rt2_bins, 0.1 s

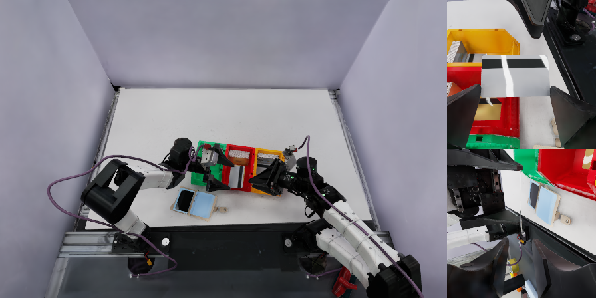R 170 -96 175, 44 80 -42, -8 -43 -90, 28. L 207 -10 147, -16 -98 -10, -99 16 1, 85. Camera -169 17 957, 52 -1 -86, 0 -100 1

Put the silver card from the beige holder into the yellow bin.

0 128 128 128 128 128 128 173 128 128 128 128 128 128 31
